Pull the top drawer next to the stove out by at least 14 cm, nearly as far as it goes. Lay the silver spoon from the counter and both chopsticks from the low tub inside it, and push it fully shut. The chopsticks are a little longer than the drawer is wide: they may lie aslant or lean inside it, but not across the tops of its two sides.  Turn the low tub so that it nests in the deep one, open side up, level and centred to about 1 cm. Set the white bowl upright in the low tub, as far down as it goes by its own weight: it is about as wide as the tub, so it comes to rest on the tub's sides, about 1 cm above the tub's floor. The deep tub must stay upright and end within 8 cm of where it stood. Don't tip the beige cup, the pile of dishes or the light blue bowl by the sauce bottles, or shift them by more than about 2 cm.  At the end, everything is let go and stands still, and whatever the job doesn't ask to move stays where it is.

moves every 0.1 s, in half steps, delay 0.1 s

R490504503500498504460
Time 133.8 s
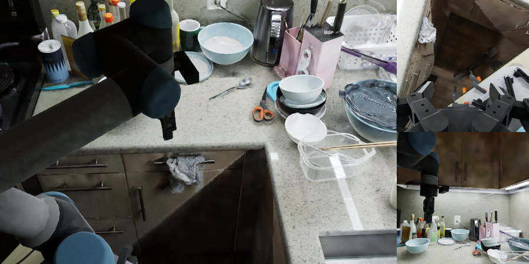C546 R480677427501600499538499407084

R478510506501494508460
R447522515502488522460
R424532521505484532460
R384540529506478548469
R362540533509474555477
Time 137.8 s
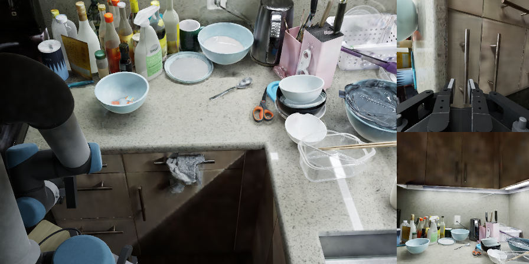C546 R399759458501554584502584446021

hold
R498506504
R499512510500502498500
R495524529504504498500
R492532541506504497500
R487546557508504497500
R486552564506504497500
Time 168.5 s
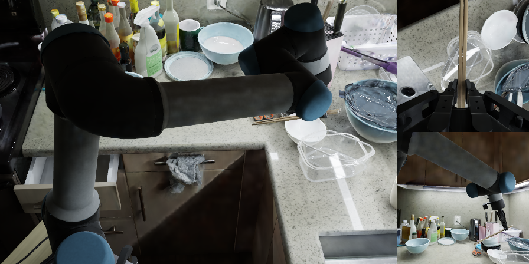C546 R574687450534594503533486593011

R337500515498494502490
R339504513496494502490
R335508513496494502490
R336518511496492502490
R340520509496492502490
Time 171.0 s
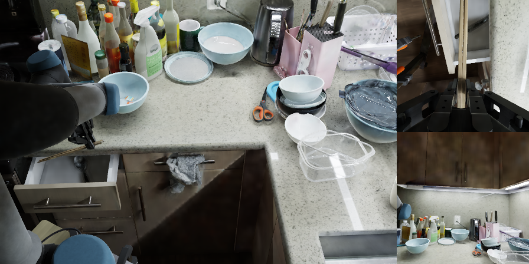C546 R422731463524597497512500599011

R488506501
R492504501
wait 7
R500510500500502500490
R500522500500504500490
R500550500500510500490
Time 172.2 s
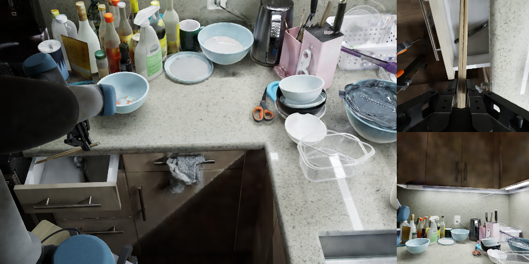C546 R421734463524597497513500599011

R498572500500512502490
R498588500500516504490
R500590500501518508490
R496590502503528514490
R492588505506536518490
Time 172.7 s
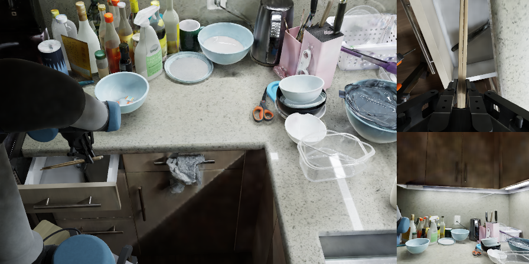C546 R420751463519598495526500597011

R479578508510552523490
R469570511513562527490
R457556512517570529490
R455548512519568528490
R449542513522568524490
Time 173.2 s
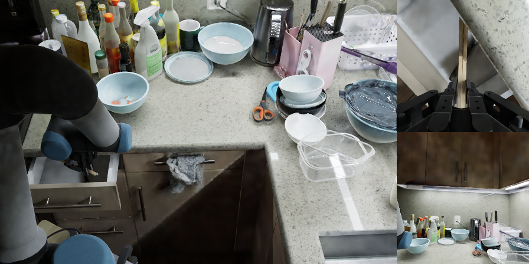C546 R412766466498600503567499574011

R445542515524568520490
R437548514521564514490
R435552512517556512490
R434560508513542507490
R438562506509534505490
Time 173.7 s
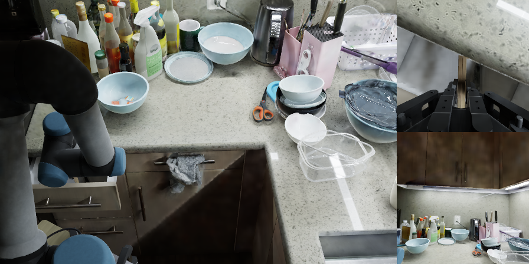C546 R398776470491597522593500536011

R454550502504520502490
R470534503502512500490
R488514501
R496506500
hold
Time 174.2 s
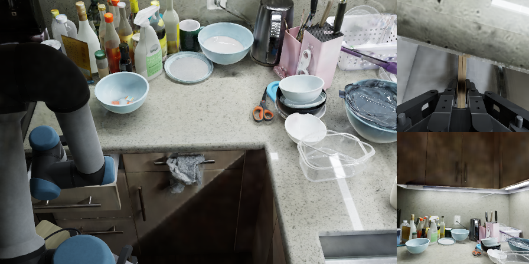C546 R391783470493597525596500527011

hold
R502500502500500500517
R502500502500500500517
R502500500500500500517
R502500500500500500508
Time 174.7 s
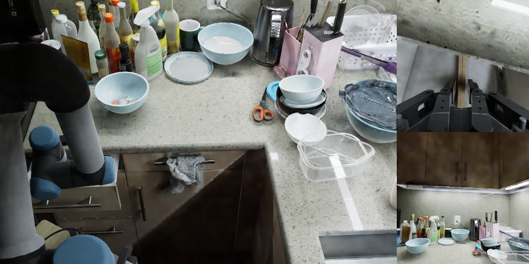C546 R391783470493597525596500527028

hold
hold
hold
hold
hold
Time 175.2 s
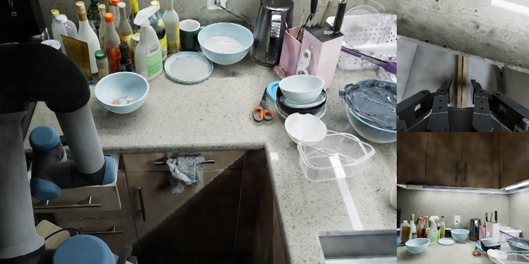C546 R391783470493597525596500527028

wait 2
R500494500
R498488500
R500464496
R499444494
R502416484
R504402480
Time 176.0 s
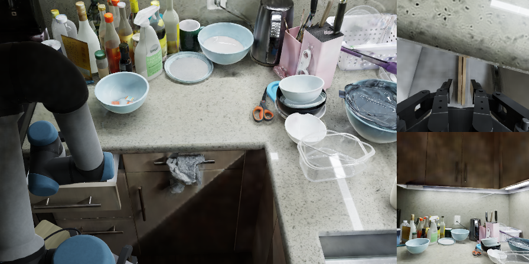C546 R391775469493597525596500527028

R508396459
R509402447
R513428422500500500472
R514450410500502500472
R516484392496510500473
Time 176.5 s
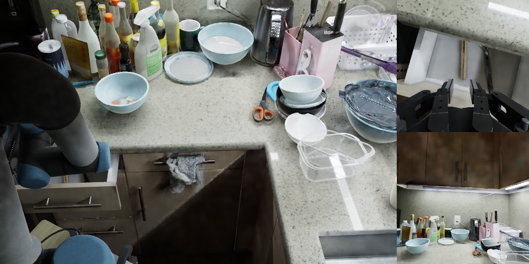C546 R394756456493597525596500527011

R515504386492518499489
R514524392488526497500
R513528404486530497500
R510524435488526499500
R508516455492518499499
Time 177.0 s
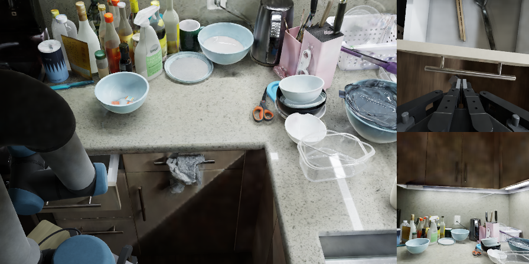C546 R397760433498599517600500508001

R502508482496508498499
R501504490
hold
hold
hold
